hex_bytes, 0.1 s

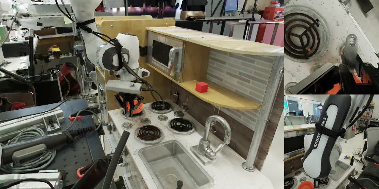R -60 452 772, -2 100 -1, -97 -2 24, 19. Camera 534, 0 42 91, 100 0 0

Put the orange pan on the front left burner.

78D85A80080280B82CFFF
